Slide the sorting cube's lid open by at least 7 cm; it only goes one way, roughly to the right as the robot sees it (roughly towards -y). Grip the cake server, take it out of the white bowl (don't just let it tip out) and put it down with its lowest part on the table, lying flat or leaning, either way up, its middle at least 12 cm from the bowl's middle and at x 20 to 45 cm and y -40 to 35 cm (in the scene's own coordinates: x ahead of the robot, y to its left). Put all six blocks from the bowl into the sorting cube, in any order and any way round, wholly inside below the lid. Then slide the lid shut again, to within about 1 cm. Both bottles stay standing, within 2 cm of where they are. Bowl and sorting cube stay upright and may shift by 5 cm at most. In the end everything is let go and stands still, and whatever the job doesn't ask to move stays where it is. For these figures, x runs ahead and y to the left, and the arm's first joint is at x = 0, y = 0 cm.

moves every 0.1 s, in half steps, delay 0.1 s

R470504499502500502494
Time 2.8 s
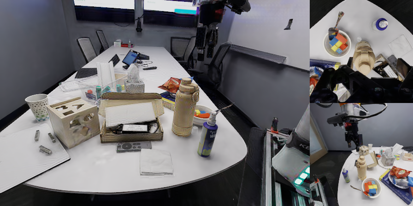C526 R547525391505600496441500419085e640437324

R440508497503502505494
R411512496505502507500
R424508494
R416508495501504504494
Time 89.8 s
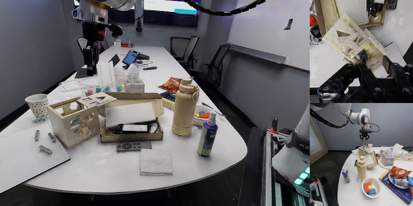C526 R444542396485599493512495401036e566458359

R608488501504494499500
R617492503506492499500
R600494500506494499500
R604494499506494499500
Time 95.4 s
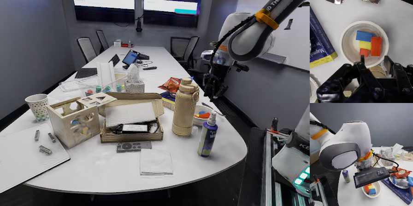C526 R568573417493599513537514408042e626433340

R510542481
R508536481
R508532479
R506532479
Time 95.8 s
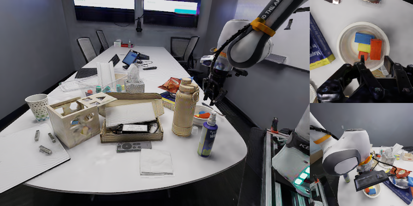C526 R569578418494599513538515409042e622433344

R506530477
R506526477
R506520477
R504514476
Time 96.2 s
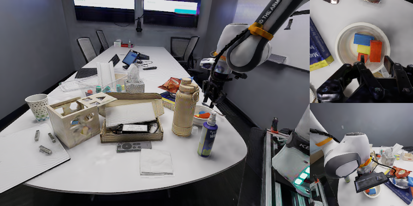C526 R569581418494599513538515409042e619433346

R504510478
R504508478
R504508478
R501504484
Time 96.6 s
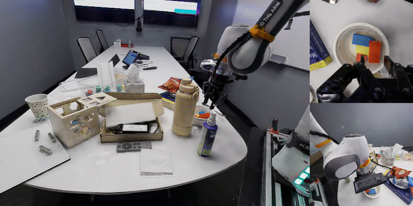C526 R570582416494599514538515409042e619434347

R500500490
R498496498
R500494502
R500494502
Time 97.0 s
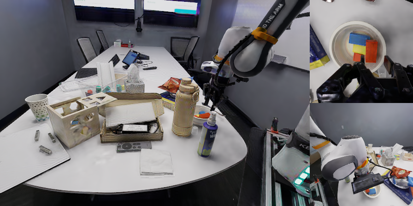C526 R570583415494599514538515409042e618434346

R500496502
hold
hold
hold
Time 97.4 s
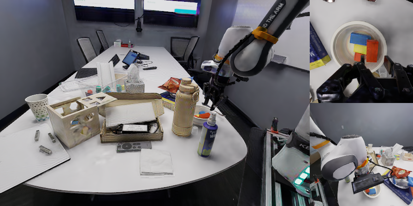C526 R570583415494599515538516409042e619434346

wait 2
R494510509487498494505
R488522520474498489505
R483530525462496483500
R478540531459494482500
R478554529470494484500
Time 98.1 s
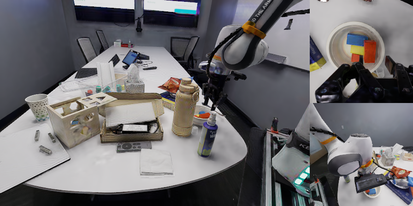C526 R570583415498600503538504407046e616434349

R484564523482494489500
R489558516489496492500
R492552509493496495500
R490542510
